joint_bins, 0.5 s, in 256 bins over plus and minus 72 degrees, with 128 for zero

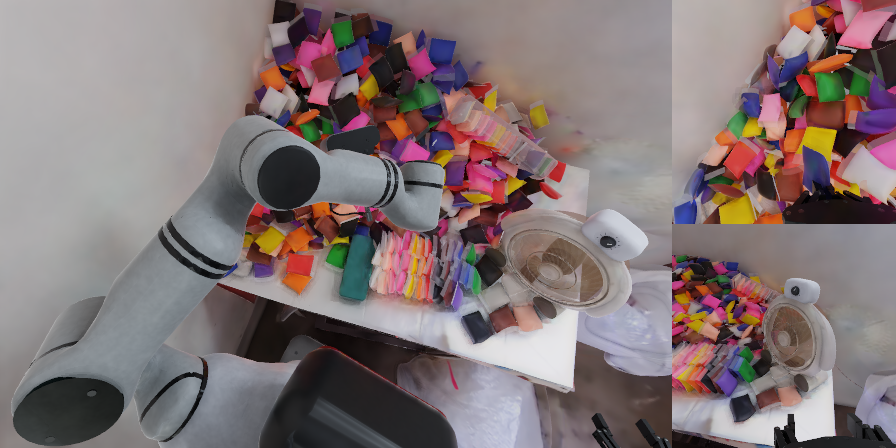R joints -20 100 -23 -100 -91 -106 118, 230 -430 208, 75 28 -60, 37 -93 3, 64. L joints -111 -90 10 -60 -109 80 -294, 401 216 170, 17 58 -79, 79 -56 -24, 6. Camera 130 37 796, 31 17 -94, 47 -88 -1

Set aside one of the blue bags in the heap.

128 128 128 128 128 128 128 255 132 115 129 137 130 126 125 0
